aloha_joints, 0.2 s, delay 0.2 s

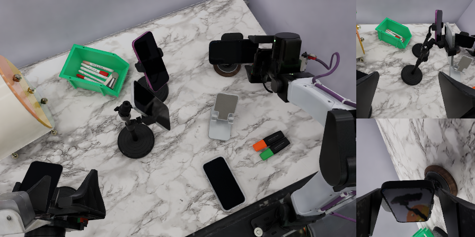R joints -19 103 58 6 4 92, 470 -435 94, 71 -31 -63, -58 25 -77, 90. L joints -43 48 55 -14 -21 -18, 264 129 340, 92 -36 -13, -32 -91 26, 90. Camera 121 -16 853, 30 -15 -94, -41 -91 1
[-0.758, 0.845, 0.965, -0.250, -0.374, -0.315, 1.00, -0.326, 1.796, 1.019, 0.103, 0.069, 1.613, 0.99]

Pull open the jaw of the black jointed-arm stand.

[-0.758, 0.845, 0.965, -0.250, -0.374, -0.315, 0.98, -0.325, 1.799, 1.018, 0.113, 0.068, 1.616, 0.99]
